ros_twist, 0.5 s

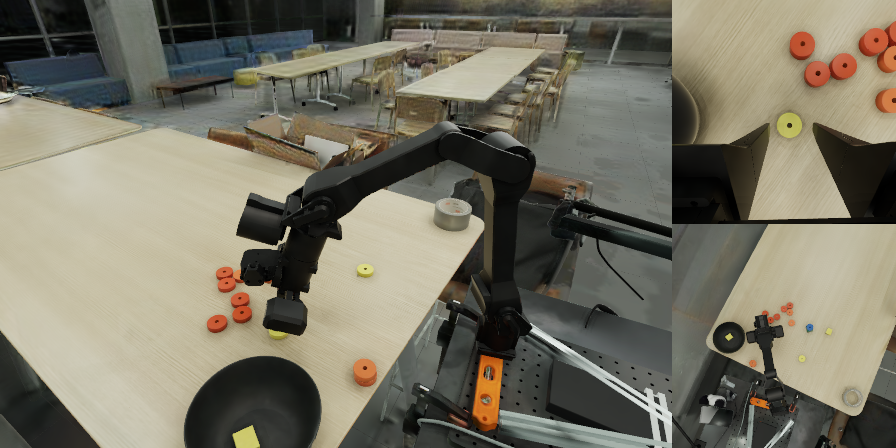R 380 116 45, 32 9 -94, 30 -96 1, 49. Camera 159 538 515, 23 -82 -52, -96 -27 0

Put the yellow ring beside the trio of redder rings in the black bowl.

twist: {linear: {x: -0.001, y: 0.001, z: -0.039}, angular: {x: 0.00, y: 0.00, z: 0.00}}
gripper: {position: 0.050}
